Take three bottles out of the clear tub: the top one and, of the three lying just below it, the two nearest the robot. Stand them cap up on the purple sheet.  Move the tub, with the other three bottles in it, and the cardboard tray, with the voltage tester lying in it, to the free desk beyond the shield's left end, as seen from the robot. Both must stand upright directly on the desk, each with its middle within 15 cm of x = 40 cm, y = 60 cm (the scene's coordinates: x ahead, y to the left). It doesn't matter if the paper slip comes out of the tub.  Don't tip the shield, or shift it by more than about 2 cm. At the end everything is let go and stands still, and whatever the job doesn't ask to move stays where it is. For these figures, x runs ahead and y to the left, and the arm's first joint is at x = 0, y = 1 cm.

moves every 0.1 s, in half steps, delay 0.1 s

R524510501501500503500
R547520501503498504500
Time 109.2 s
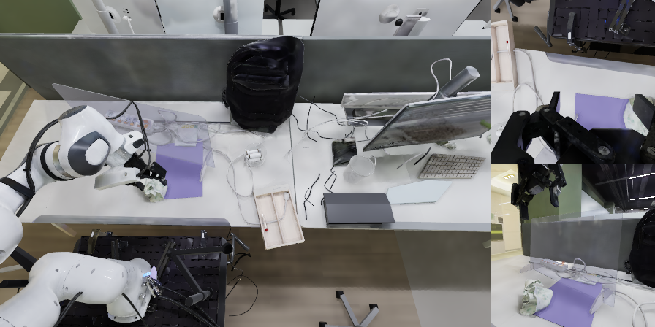C563 R417691322529593478404528491088e377598223

R573532501504498506500
R591538501504496506500
R600540502505494507500
R575530502504494506500
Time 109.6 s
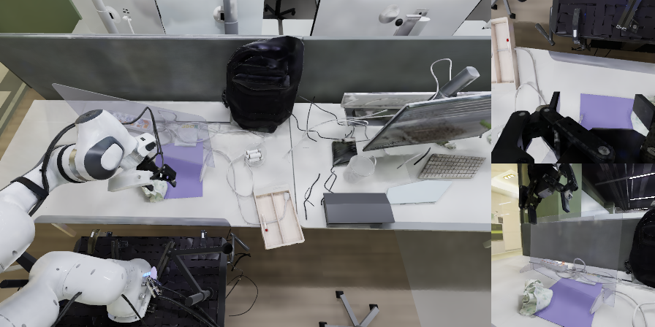C563 R426695323527594480404526492088e378597225

R573530501504494506500
R577532503504494506500
R588536504504494506500
R575530502503494504500
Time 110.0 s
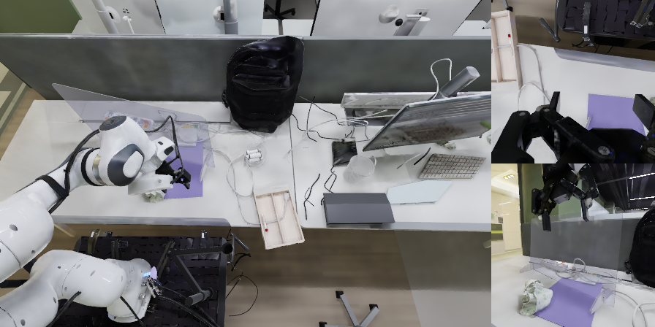C563 R436699323524596482403522491088e380596228

R580530502502494505500
R583530504503494504500
R597532504504494506500
R581524503503494504500
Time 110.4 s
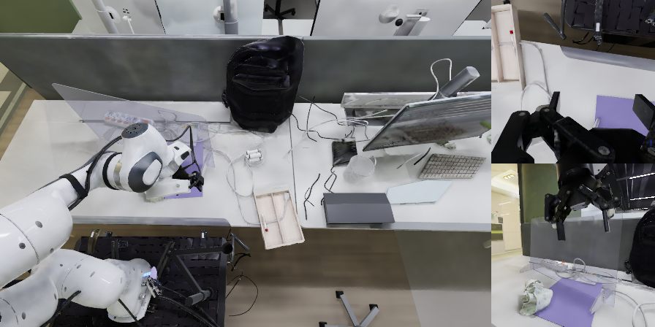C563 R446705323521597485402519490088e382594233

R585526501501494503500
R587528501503494504500
R597534500502494505500
R581528499502494505500
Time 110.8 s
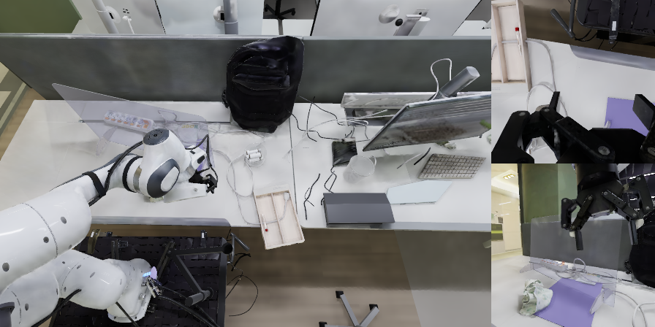C563 R457709322519597487402517488088e386593240

R583530500502496505500
R582532501504496506500
R592536500505496507500
R577530499504496506500
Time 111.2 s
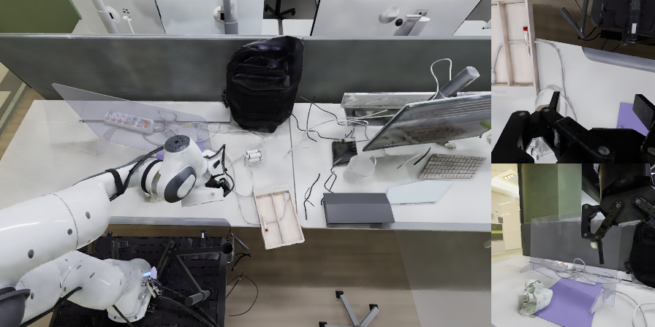C563 R468714321516598489402515487088e390593247

R581532496502496505500
R585534496504494506500
R593538493504494506500
R580530493502496505500
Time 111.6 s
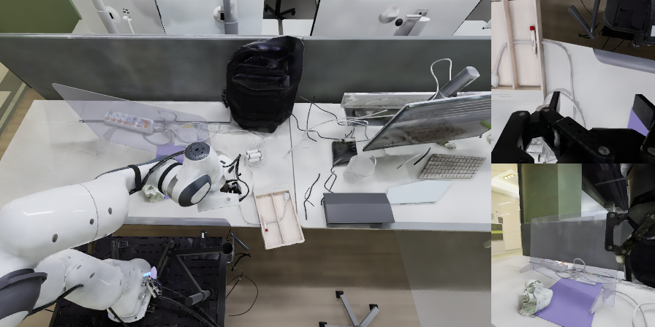C563 R478719320513599491402512486088e394594255

R584534489502496505491
R586536490503496504491
R597540486504494505493
R581532487503496504500
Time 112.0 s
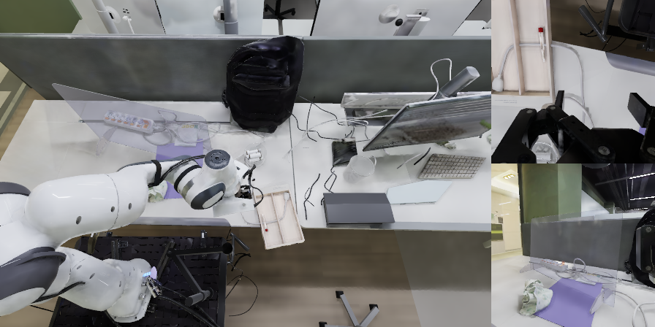C563 R488724318510599493401509485079e399595265

R584534484503496504494
R587536484503494504494
R595540481504494505500
R579532486503494504500
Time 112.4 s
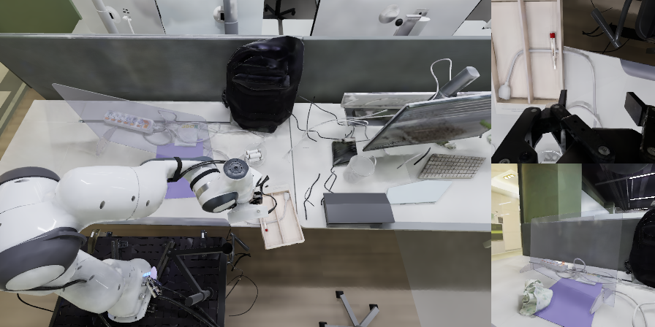C563 R498729314507600495401506484073e405599274

R581536487503496504492
R581540490504494506492
R589544489505494507494
R573536490504496506500
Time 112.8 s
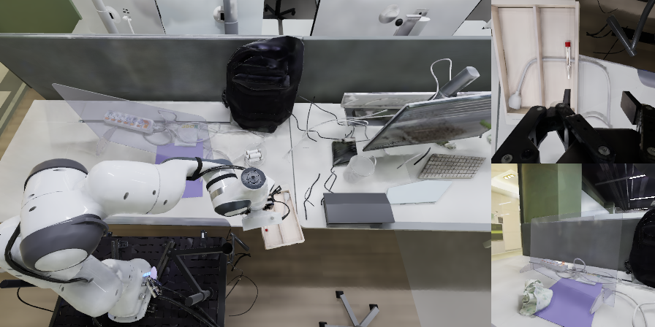C563 R509734311506600497402505483065e411604280

R572540487503496508490
R570544491504496509490
R574548491504494509492
R578558488504496509490
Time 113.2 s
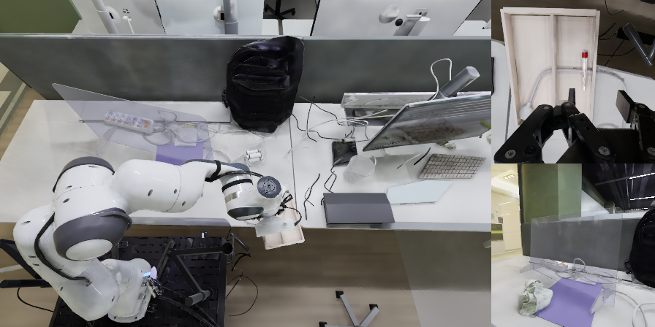C563 R519740307504600498402504482054e420610285

R579564486504496509490
R567560491504496509493
R561560495503496508494
R552554499504496506494
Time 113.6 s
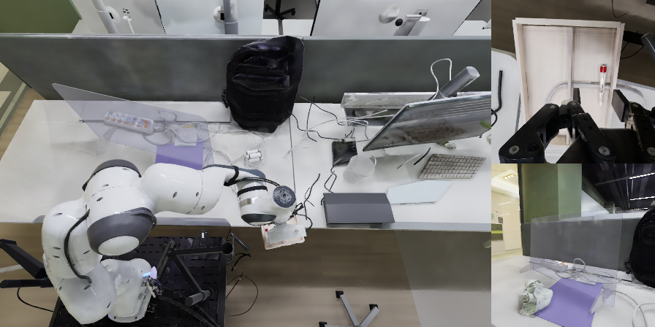C563 R529748304502600498402502481044e429618287

R544546502504498505495
R537540503504498505500
R529526506504498505500
R524520506504498505500
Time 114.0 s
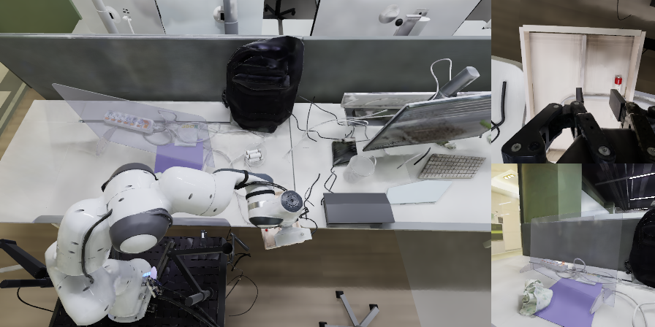C563 R534755302502600498402501480038e435625289

R521518506506498505500
R517516506506498505500
R516516504506498505500
R516516504504498505500
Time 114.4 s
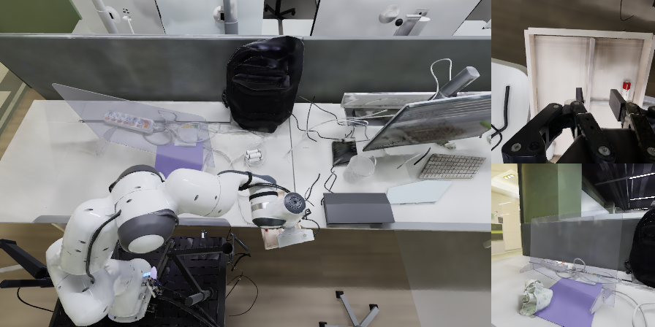C563 R537758302502600498402501480038e438628289

R515516505504498505500
R512516506504498505500
R510510507506498505500
R507506508506498505500
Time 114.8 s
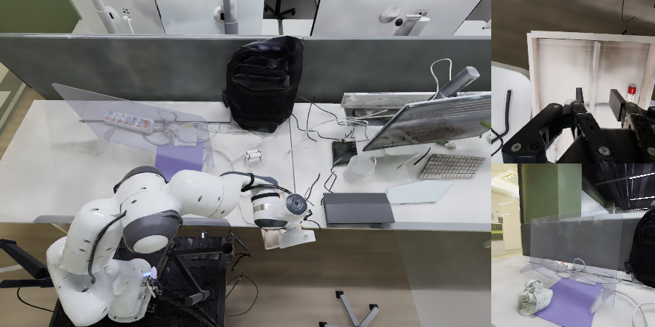C563 R538760301502600497402501480038e439629289

R505502507506498505500
R503500508506498505500
R503500508506498505500
R503500508504498505500
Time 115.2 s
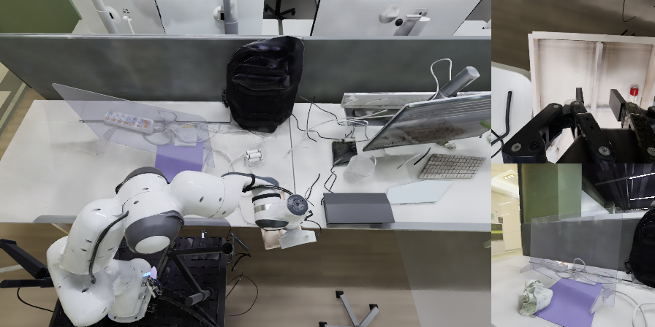C563 R539761301501600498402501480038e440630289

R504500506
R503500504
hold
hold
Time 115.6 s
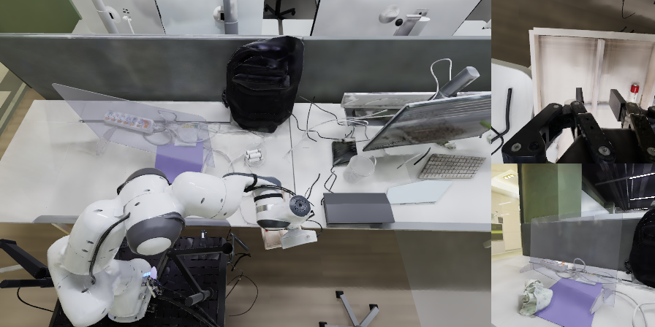C563 R539761302500600500402500479038e441631288

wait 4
R490502520500502500500
R479506541500504500500
R474516556
R472524564498506499500
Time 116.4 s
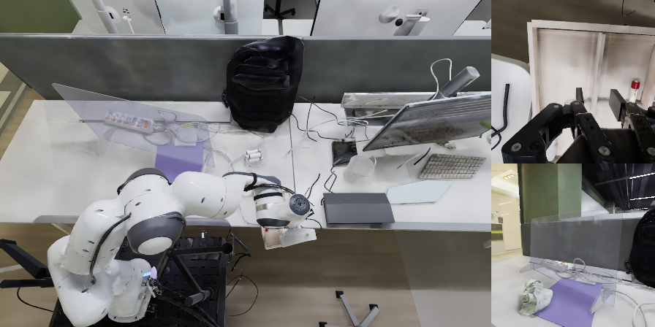C563 R538761305499600501402499478038e441631289

R477536554499508497500
R487544538497508496500
R500546522498508495500
R507546513496506494500
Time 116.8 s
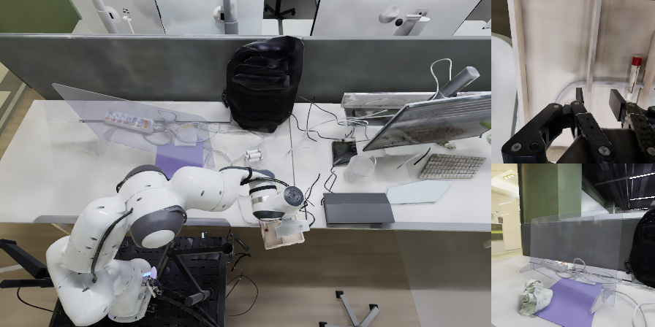C563 R533766313497600501402497479038e440633292

R512542508496506494495
R512540508499506493494
R512528506499506493500
R513516505499506493500
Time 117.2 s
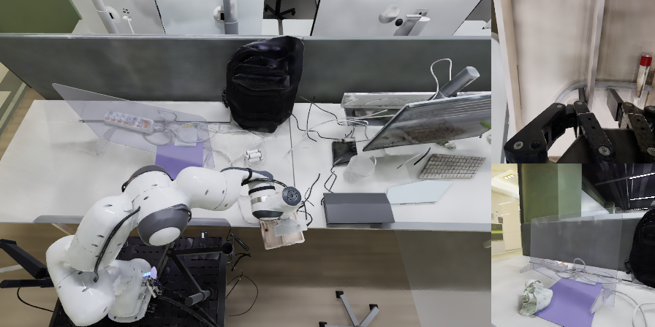C563 R533772314497600500402497479033e441637293

R514506503499506493500
R514502503499506493500
R513500502499506493500
R511502501499506493500
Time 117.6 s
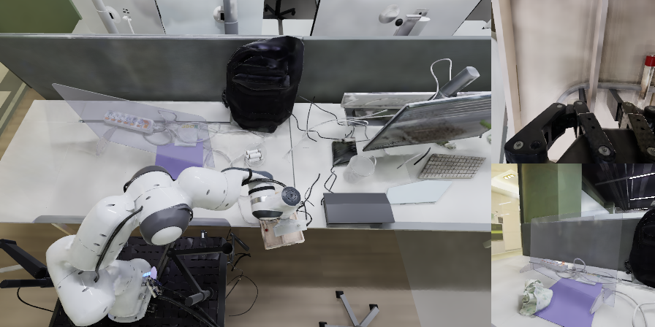C563 R533773315497600500402497479033e442638294

R507502499500506496500
R503504499
R499502497498502499468
R499500497498500499468
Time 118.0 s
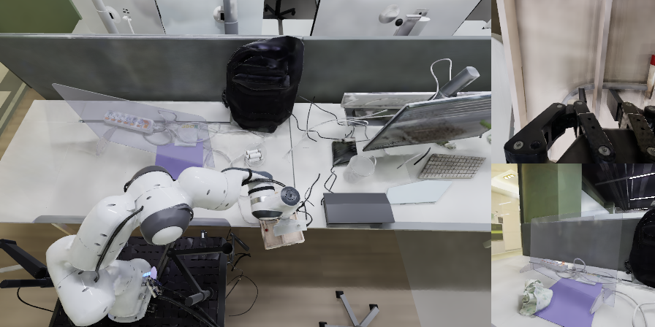C563 R535773315500600501402500482031e442638294

R496500498500500500472
R495500497499498502482
R495500497499498502492
R496500498
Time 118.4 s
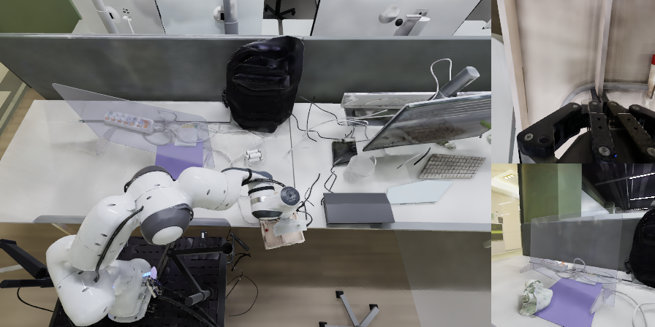C563 R535773315500600501402500482005e442638294

R496500498
R496500498
R495500497
R496500498
R496500498
R496500498
R496478498
R496458498
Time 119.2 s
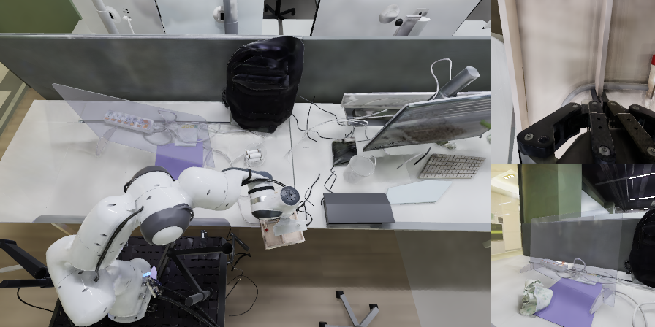C563 R535773315500600500402500481005e442638294

R487424498
R479392503
R471380503
R465382502
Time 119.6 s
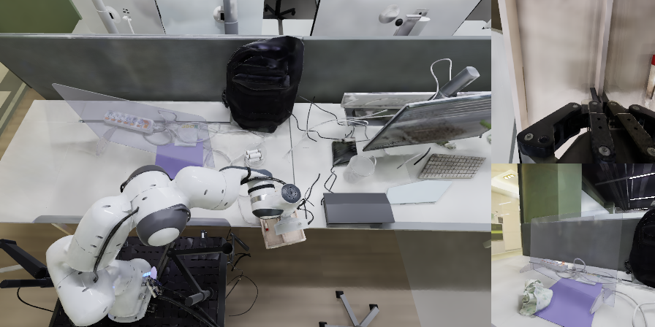C563 R535767315500600500402500479005e440634293

R469414500
R472446497
R480470495
R488482494
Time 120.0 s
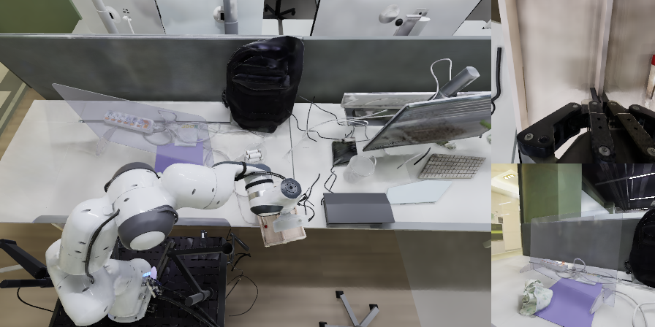C563 R532756316499600501402500479005e436627290

R492484494
R496482495
R496482500
R495484502
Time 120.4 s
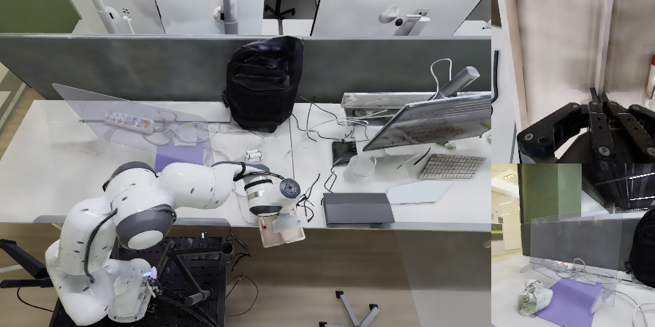C563 R531756315499600500402499480005e435626291

R496490503
R497496501
hold
hold
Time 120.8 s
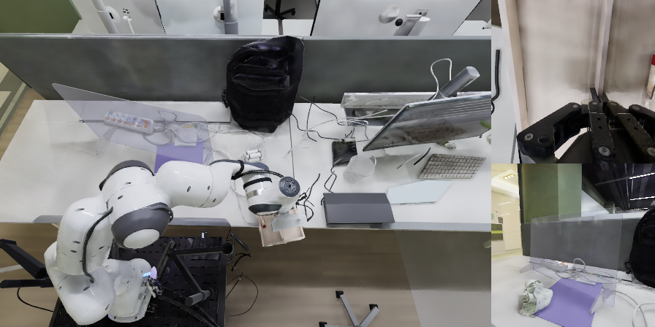C563 R531754315499600500402499481005e434625291

R502504501
R504502502
R504502502
R504502502
R504502502
R504502502
R504502502
R504502502
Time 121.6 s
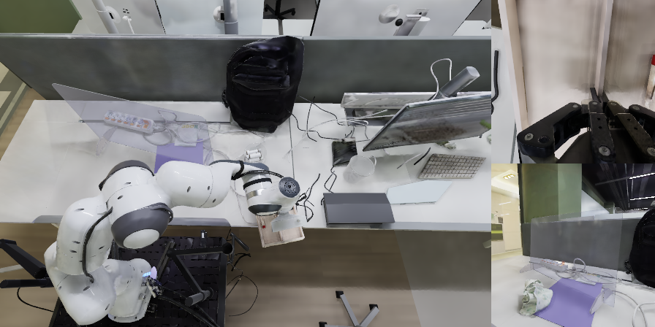C563 R530754315499600500402499481005e433624291

R504502502
R504502502
R504502502
R504502502
R504502502
R478498507
R453492512501502498496
R426488518
R403480523
R390472523500506496496
R408472514500506496496
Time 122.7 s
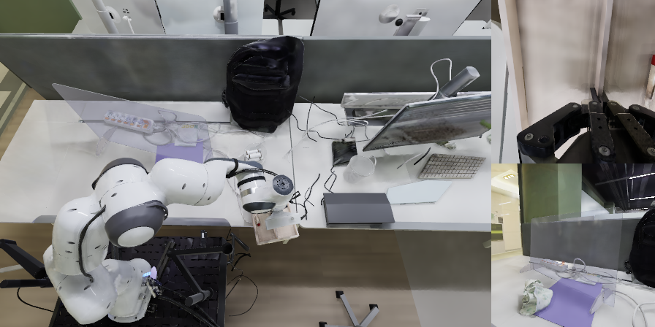C563 R523754318498600500402498481005e430622291

R406470508500506496496
R405470501497506496496
R399470500497506496496
R412474500498504495496
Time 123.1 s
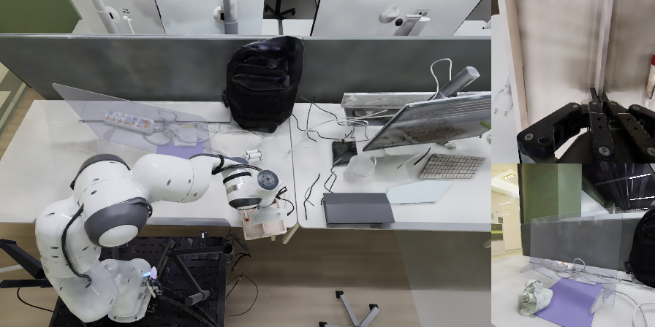C563 R511752322497600501401498483005e423615290

R410472501498504495496
R405472501496504494496
R398472502496504494496
R413474503498504495496
